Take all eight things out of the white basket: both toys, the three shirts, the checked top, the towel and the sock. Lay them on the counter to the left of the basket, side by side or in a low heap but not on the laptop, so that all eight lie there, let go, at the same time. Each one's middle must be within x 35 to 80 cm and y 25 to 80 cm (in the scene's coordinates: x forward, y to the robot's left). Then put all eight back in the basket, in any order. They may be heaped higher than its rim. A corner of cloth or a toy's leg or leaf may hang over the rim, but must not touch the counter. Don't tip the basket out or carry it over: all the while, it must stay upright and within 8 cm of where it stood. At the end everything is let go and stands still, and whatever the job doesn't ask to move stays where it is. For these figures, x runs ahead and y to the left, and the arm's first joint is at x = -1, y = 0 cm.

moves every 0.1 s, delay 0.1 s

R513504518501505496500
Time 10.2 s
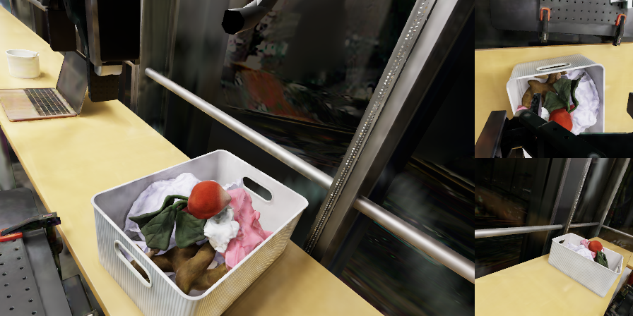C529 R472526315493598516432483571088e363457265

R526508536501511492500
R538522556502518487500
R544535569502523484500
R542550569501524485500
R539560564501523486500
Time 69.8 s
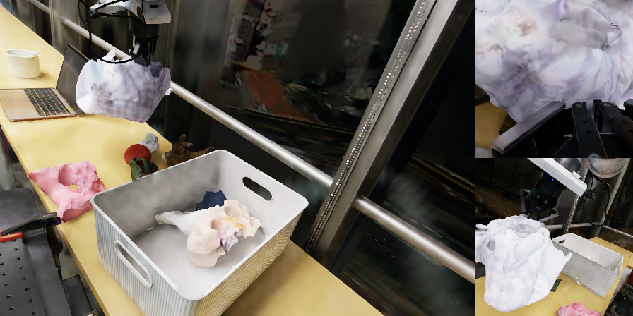C529 R448564464501595532519469593010e403474336

R483546548504542499490
R485547548503537499490
R487556551502525499490
R488565553501514499490
R493573548501506499490
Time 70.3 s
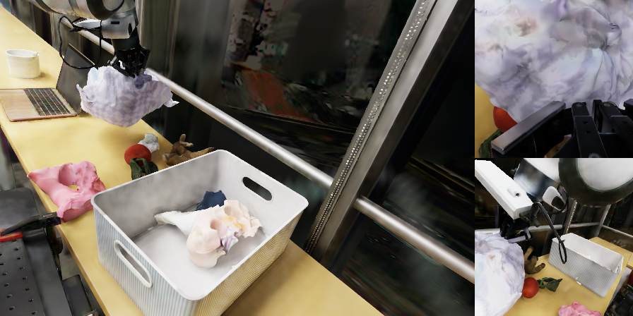C529 R437578478516593532559465573010e395484349

R498579542500501499490
R503567530
R506553521
R506538515
R506529511
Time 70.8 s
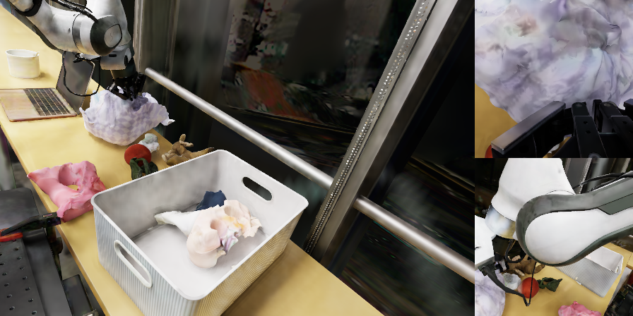C529 R434601487518593531560465572010e394500359

R505523509
R504521507
R504518507
R504516506
R503514506500501501535
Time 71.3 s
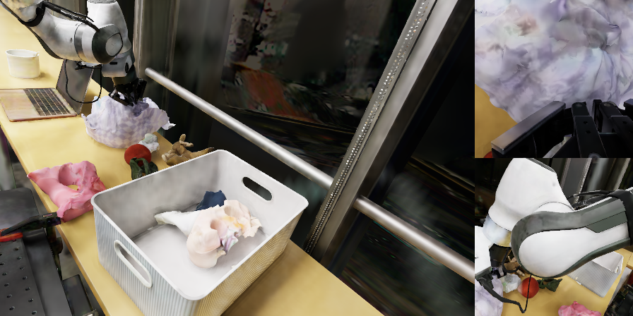C529 R435605488518593532559464572010e394504361

R503512505500501501535
R503512505500501501534
R503513505500501501523
R503512504500501501514
R502510503
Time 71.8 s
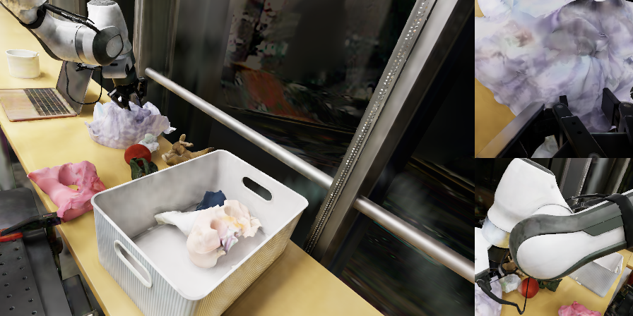C529 R435606489519593532560464572040e395505361

R502505502
hold
R499498501
R498497500
R497498499
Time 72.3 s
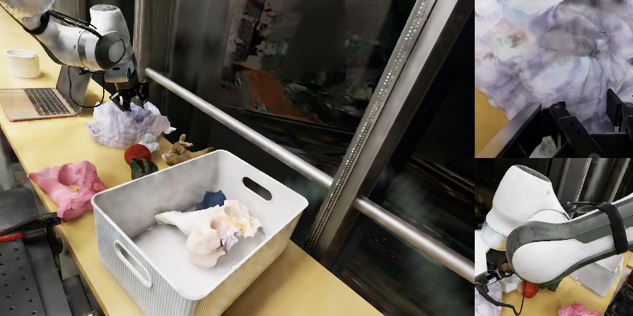C529 R436608490519593532560463571045e395508362

R497500497
R497500497
R498500497
R498500497
R499500497
R499500497
R499500497
R500499497
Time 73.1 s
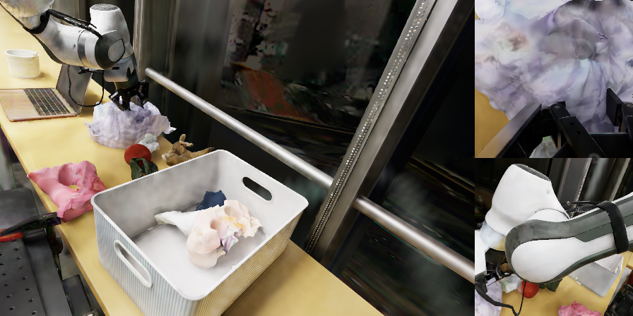C529 R436608490518593532561464571045e395508362

R500499498
R500499498
R501478497
R502457495
R508435486499498500500
R514422475498497500500
R526428454495490500500
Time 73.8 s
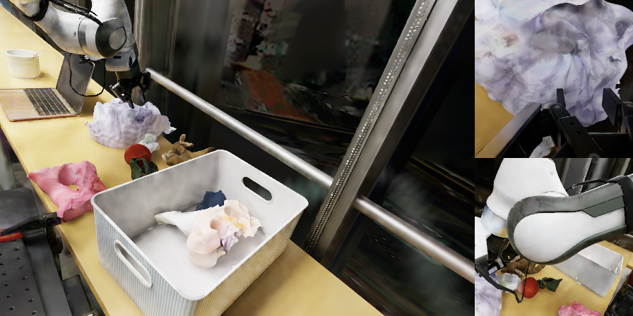C529 R437597490518593532560463571045e396503359

R536439436493483500500
R544461422491478499500
R548476414490474499500
R548491411490473498509
R546499413490472497509
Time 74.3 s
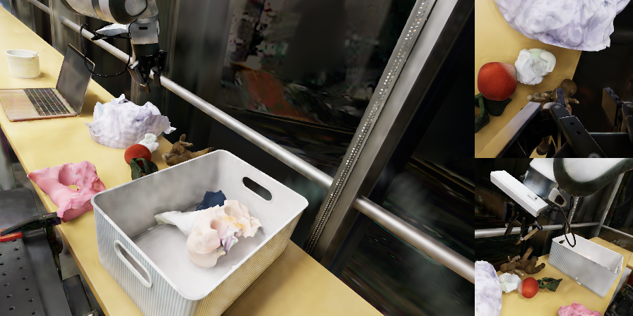C529 R455577469513595527541470586046e402483346

R544505415491472496513
R543507417491472496506
R543509419492472495512
R545510420493472495506
R546511422494473494514
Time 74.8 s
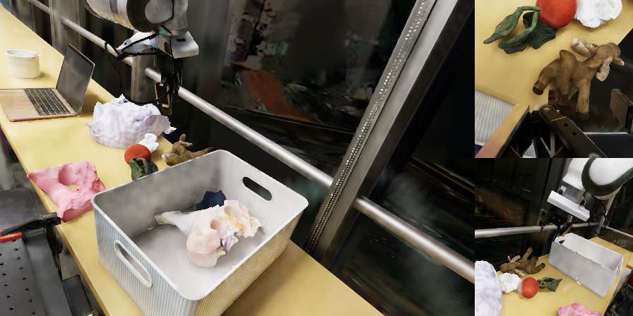C529 R475579439509598519506480598064e409474333

R547512423495473493507
R549514425496473491512
R550515427497473490505
R551517428497473489500
R552517428497473489500
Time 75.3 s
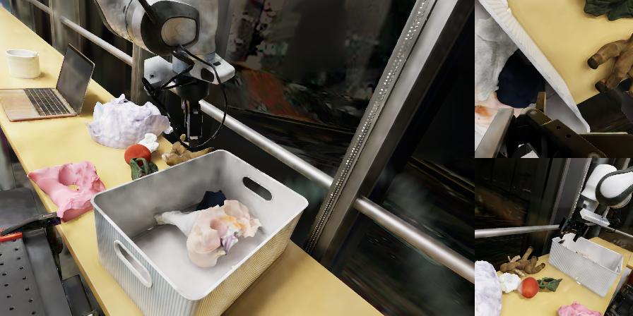C529 R494585410509599514470489595080e415470323

R552519430498473488500
R552520431499473488500
R547521438499476488500
R543521444500479490500
R535519458501486492500
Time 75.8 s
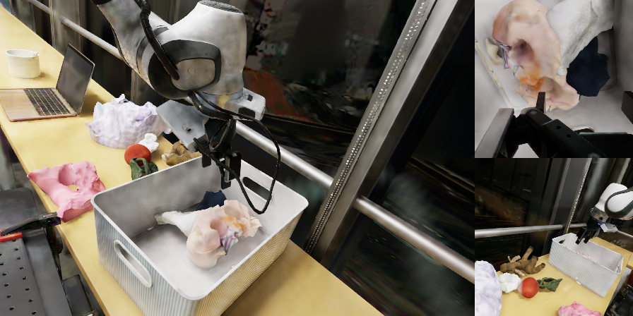C529 R512593382515598515440497580080e421469315

R530518470502492494500
R522513484502497496500
R516509494502499496500
R512505501502500496500
R510503504502500496500
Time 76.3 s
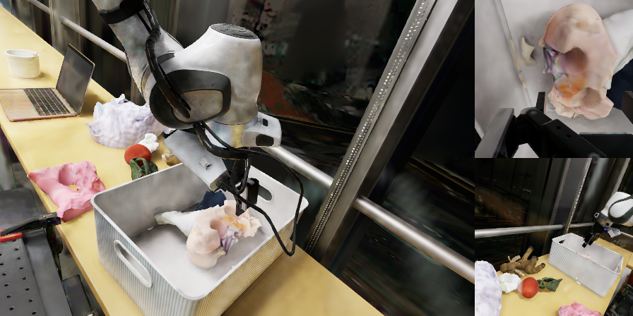C529 R519598371516597516433499574080e425470311

R510502504502500497500
R510502502502500497500
R511503501502501497500
R510503501501501497500
R507503501
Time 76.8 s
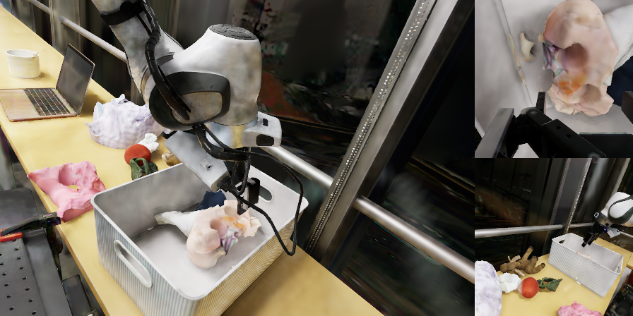C529 R520598372517597517433499574080e425470311

R504502501
R503500501
R502499501
R502498501
R502499500
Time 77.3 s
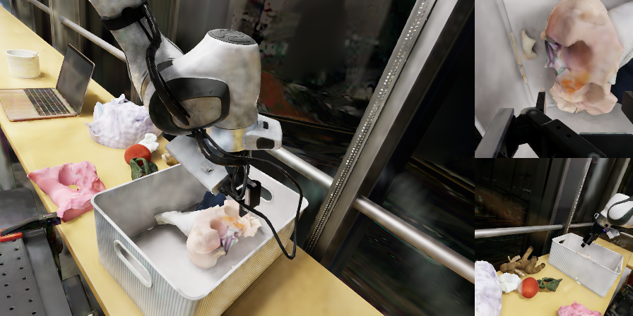C529 R521599372519597518433500574080e426471311

hold
hold
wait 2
R499521500498501501500
R498542501497501502500
R498558502497502502500
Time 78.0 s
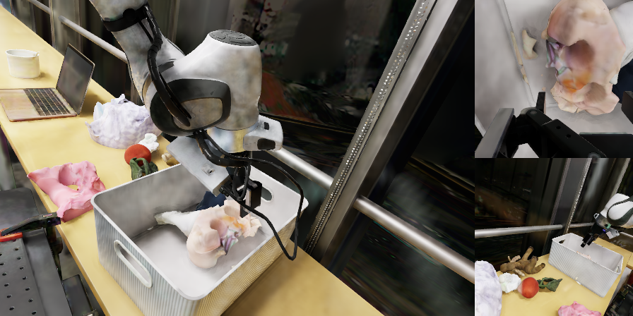C529 R521600372519597517433500574080e427473312

R500566504497503501500
R503559504498503500500
R505548504
R506529504
R506514503
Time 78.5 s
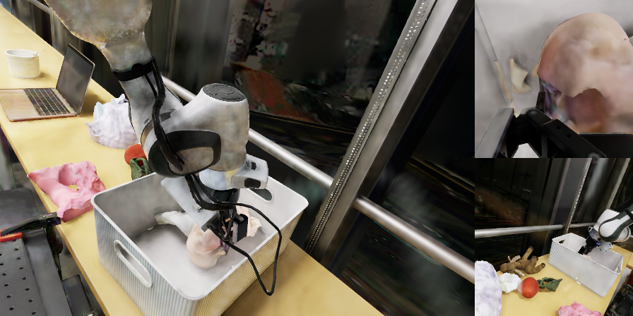C529 R520622372516598514434500575080e435482318

R505503503
R503498503
R501498503
R500499502
R500498502501500499460
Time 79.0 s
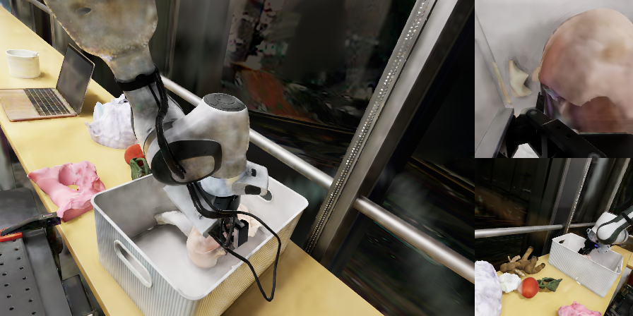C529 R521624372517598514434501576080e437485319

R500498501501500499460
R499499500500500500460
R498499499500500500460
R498500499500500500460
R497500498500500500460
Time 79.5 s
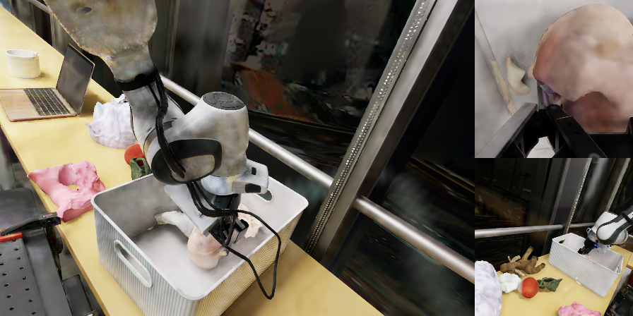C529 R522624373518597514435501576050e437485320

R497500498500500500460
R497500498500500500460
R497500498
R497500498
R497500498
R497500498
R497500498
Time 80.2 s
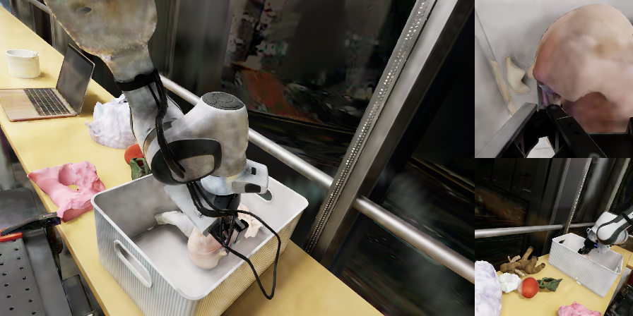C529 R522624373518597514435501576050e437485320

R497500498
R497500498
R497500498
R495480496
R492460494
R484436488
